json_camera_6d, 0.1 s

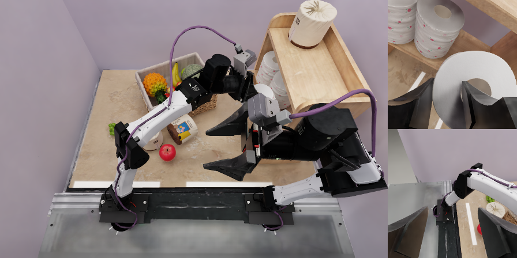R 33 40 435, -100 -5 5, 7 -87 49, 70. L 208 -132 743, 91 -15 38, 39 57 -72, 35. Camera 945, 0 -48 -88
{"right": {"position": [0.033, 0.040, 0.435], "rotation": [-0.020, -0.487, -0.873, 0.067, -0.872, 0.485], "gripper": 0.070}, "left": {"position": [0.208, -0.132, 0.743], "rotation": [0.110, -0.806, -0.582, 0.389, 0.573, -0.721], "gripper": 0.035}}

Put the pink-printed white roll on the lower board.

{"right": {"position": [0.033, 0.040, 0.435], "rotation": [-0.020, -0.488, -0.873, 0.065, -0.872, 0.486], "gripper": 0.070}, "left": {"position": [0.207, -0.136, 0.733], "rotation": [0.090, -0.794, -0.601, 0.382, 0.585, -0.716], "gripper": 0.000}}
